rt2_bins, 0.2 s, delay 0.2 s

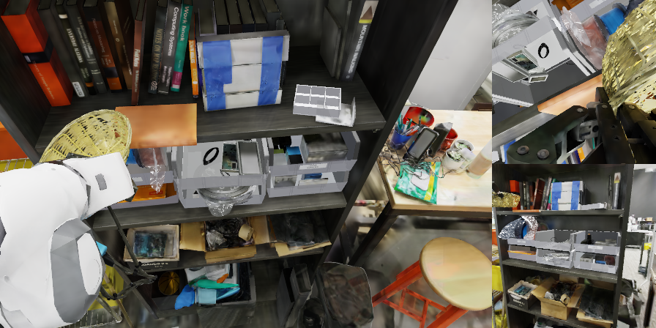R 321 294 574, 72 11 -69, 20 91 36, 7. Camera -16 3 1053, 63 8 -77, 13 -99 1

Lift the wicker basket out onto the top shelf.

0 140 139 129 128 128 130 255
